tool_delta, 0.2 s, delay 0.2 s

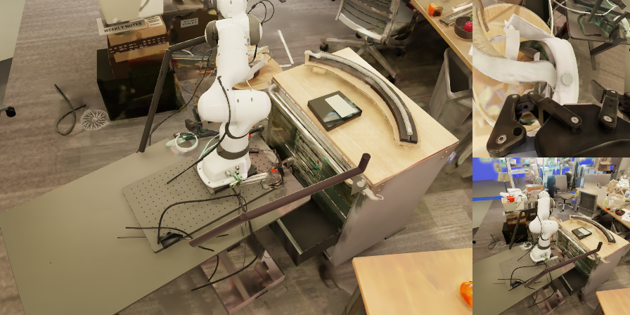R 5 1245 1642, 2 81 -58, -86 -28 -42, 87. Camera 1239, 0 78 62, 100 0 0

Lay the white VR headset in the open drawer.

R482497528505499499499
